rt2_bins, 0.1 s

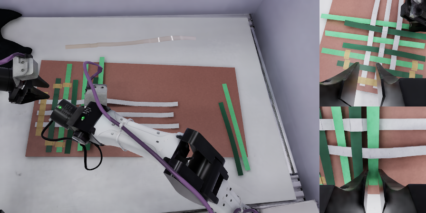R 276 89 34, 43 -1 -90, -2 -100 0, 15. L 372 223 130, 14 -85 -50, -99 -15 -3, 31. Camera 18 -1 847, 39 -12 -91, -4 -99 11

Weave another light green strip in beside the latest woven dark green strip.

0 126 127 128 128 128 128 234 128 128 128 128 127 128 169
